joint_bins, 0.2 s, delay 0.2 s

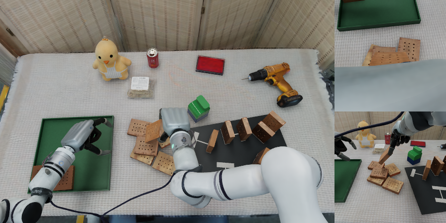R joints 92 -86 16 -96 21 68 -39, 464 2 165, 3 63 -77, 100 -8 -3, 65, tips -21 85 135, -30 139 150, -37 81 95, -41 87 70, -53 92 57. L joints -54 -66 2 -103 46 53 -7, 437 183 164, 1 -76 -65, 100 2 0, 82, tips 0 76 138, 12 148 148, 23 82 97, 37 84 82, 59 86 88. Camera 197 -27 902, 41 1 -91, -3 -100 -2

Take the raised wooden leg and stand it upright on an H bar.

136 125 127 137 146 131 113 50 128 128 128 128 128 128 128 128 128 128 128 128 128 128 128 133 132 135 131 135 127 131 217 128 128 128 128 128 128 128 128 128 128 128 128 128 128 128
